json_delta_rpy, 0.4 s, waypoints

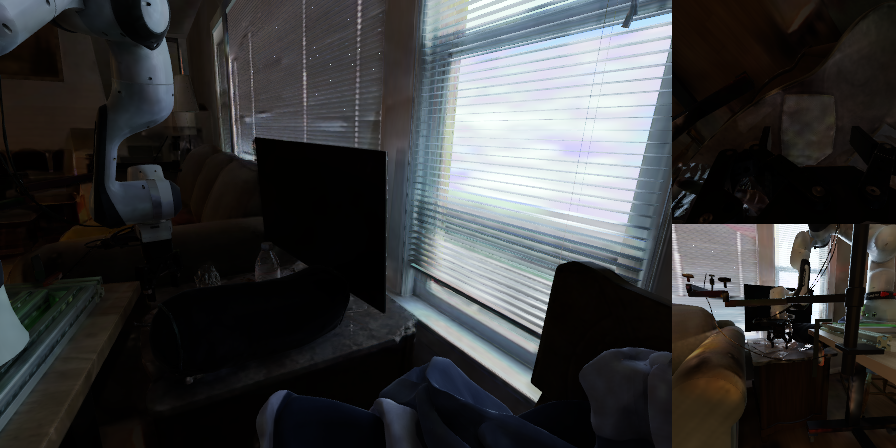R 479 -136 50, -2 -2 -100, 87 -49 -1, 88. Camera -486 -344 490, 93 -26 -26, -27 -96 1

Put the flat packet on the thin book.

{"arm": {"position": {"x": 3.9, "y": -3.6, "z": -48.5}, "rotation": {"roll": -0.3, "pitch": -0.4, "yaw": 0.3}}}
